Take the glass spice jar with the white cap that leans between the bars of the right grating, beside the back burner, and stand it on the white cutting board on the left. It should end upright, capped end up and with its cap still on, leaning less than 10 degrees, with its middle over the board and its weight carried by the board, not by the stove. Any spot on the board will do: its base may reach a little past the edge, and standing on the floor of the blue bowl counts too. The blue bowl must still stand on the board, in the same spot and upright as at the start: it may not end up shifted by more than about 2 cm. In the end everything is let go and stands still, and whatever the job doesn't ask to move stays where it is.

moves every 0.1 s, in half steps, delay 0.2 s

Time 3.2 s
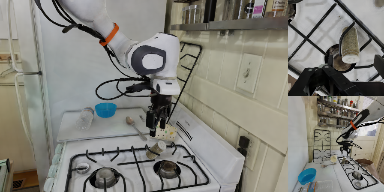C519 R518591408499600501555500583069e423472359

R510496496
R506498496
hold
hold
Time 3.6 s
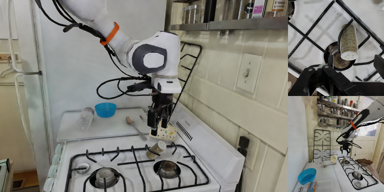C519 R520590407500600501556500583069e423472358

hold
hold
hold
hold
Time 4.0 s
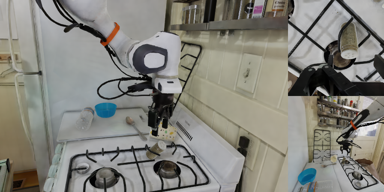C519 R520590407500600500556500583069e423472358

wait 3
R500514500
R500530500500502500500
R500554502
R502572502500504498500
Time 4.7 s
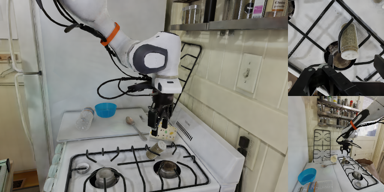C519 R519591407499600500557501582069e424473359

R504580504
R502580504
R502566504
R500550504
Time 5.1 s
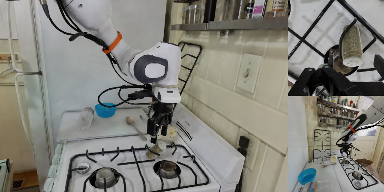C519 R519601407498600499558502581069e428476360

R500528502
R500512502
hold
hold
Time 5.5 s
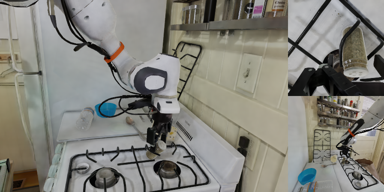C519 R519608407498600499558502581069e431478362

R500500502502502494460
R498500500502502496460
R494500498500500498460
R494498498500500498460
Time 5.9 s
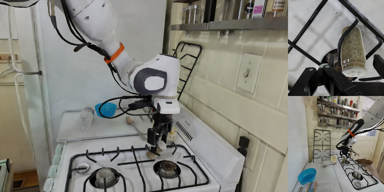C519 R520608408499600500559500581057e431478362

R496496498500500500460
R496494498500500500460
R498494498500500500460
R498494498500500500460
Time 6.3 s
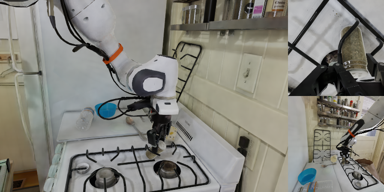C519 R520608408500600500558500581042e431478362

R500496496
R500496498
R498498498
hold
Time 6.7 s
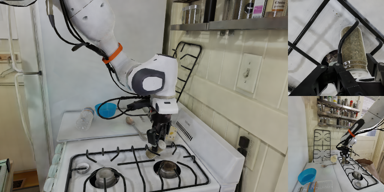C519 R520607408500600500558500581042e430478362

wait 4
R504492494
R510482490
R522464483
R531450477
R543432471
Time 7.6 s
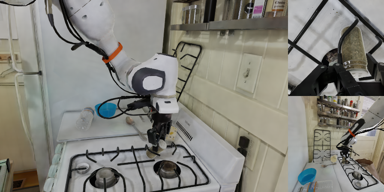C519 R521605406501600500559499581042e429477361

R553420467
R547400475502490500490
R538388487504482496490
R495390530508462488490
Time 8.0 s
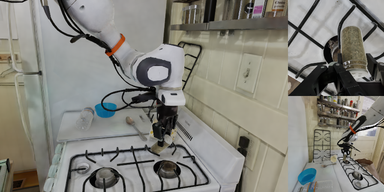C519 R526596402501600499560500580042e427475359

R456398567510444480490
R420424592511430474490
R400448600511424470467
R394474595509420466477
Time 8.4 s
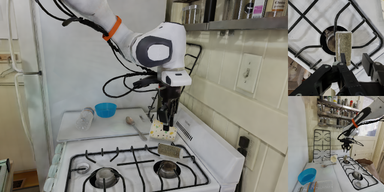C519 R522579410510599505537491593019e417469356

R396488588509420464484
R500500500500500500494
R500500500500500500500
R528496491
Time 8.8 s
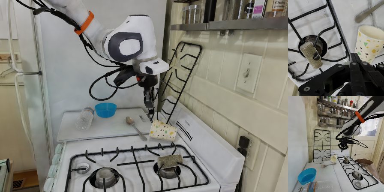C519 R509577420519598512512486598000e408464354

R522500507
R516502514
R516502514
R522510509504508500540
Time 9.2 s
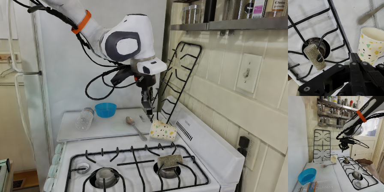C519 R510576418518598511514486598000e407464353

R526520503506522502540
R534534493510550506540
R540544487514574510540
R544550483514592518534
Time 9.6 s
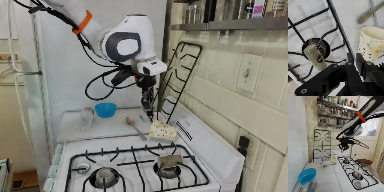C519 R512578417518598511527484595025e409465354

R544552483515604526525
R544548485513610530516
R542546485509614534506
R540542487505614536500
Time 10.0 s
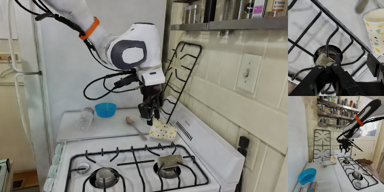C519 R516585412512599509571485569055e415467356

R538540489501614538500
R538538491497614538500
R538538493495616536500
R540538493491614536500
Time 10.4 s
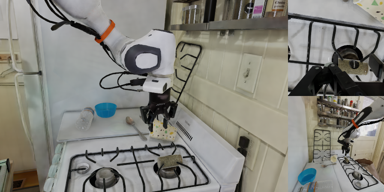C519 R519589408500600507597498526054e421471358

R540538491487614536500
R542538489483614536500
R546538487479614537500
R548538487475612537500
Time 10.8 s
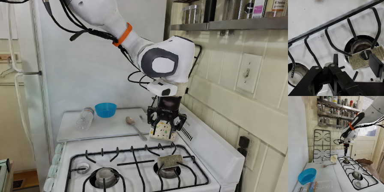C519 R522594404486599506594515469054e430478362

R552538485471610537500
R554536485471602535500
R554536485471594533500
R552532487477572527500e561616563
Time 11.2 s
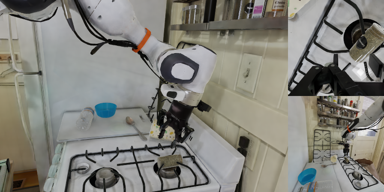C519 R527598399471595505559522423054e439487366

R548530489480552520500
R538522501484528510500
R528518511488514504500
R518512516492506502500
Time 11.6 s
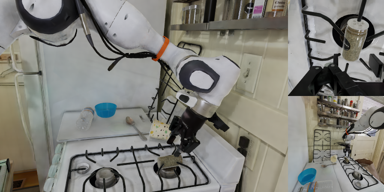C519 R532601395461592508529520407054e446498371

R512506514496504502500
R512502510
R510502506
R508504506
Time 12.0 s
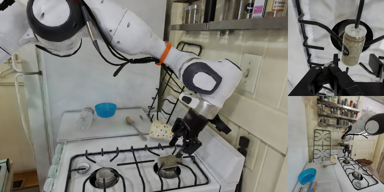C519 R533602396460592506528518406054e448503374

R506506504
R502504502
hold
hold
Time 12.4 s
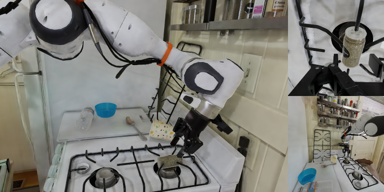C519 R534603397460591506527518405054e448505375

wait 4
R494502498
R492508496502502498500
R490512494504504498500
R488514494504502498500e482492520
R488516494506502496500e479490527
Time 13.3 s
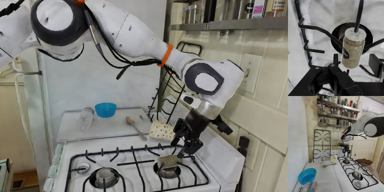C519 R534603396460591506526518405054e448505375

R488518496506500494500
R486522496506496494500
R490524494506494494500
R490524492504494496500e483498524
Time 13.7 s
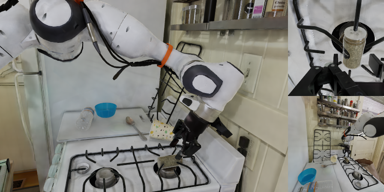C519 R533604397460591509522519404054e447505377

R490522494504492496500e483502528
R490524494504492494500
R488524496502490496500
R488526494502492496500
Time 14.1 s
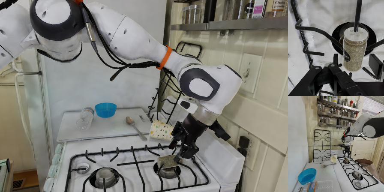C519 R531607397460591511521520404054e445505380

R492528494502492496500
R494528492502492494500e487512528
R496528492502492494500e487514530
R494528492502492494500
